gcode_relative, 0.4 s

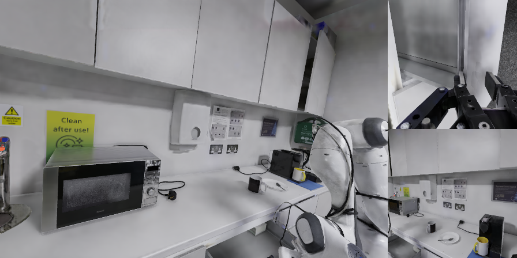R 154 430 -76, 58 4 -81, -81 -3 -58, 33. Camera -119 965 501, 86 -50 -10, -49 -86 12

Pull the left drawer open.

G91 G1 X-0.2 Y-0.3 Z0.1 A0.0 B0.0 C0.0 S32.7
